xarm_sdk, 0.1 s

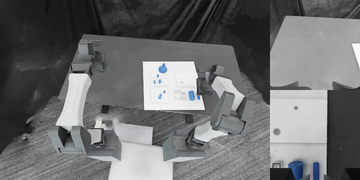R 281 -341 36, 38 -1 -93, 3 -100 2, 29. L 342 248 229, 75 -1 -66, -2 -100 -1, 74. Camera -131 50 871, 47 1 -88, 1 -100 -1
right.set_servo_cartesian([280.5, -341.0, 36.1, 178.7, -22.1, 2.2])
right.set_gripper_position(330)
left.set_servo_cartesian([342.5, 248.0, 229.3, -179.1, -48.7, -1.8])
left.set_gripper_position(849)

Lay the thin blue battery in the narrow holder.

right.set_servo_cartesian([280.8, -341.1, 29.1, 179.3, -21.2, 2.0])
right.set_gripper_position(344)
left.set_servo_cartesian([342.5, 248.1, 229.3, -179.1, -48.6, -1.8])
left.set_gripper_position(850)
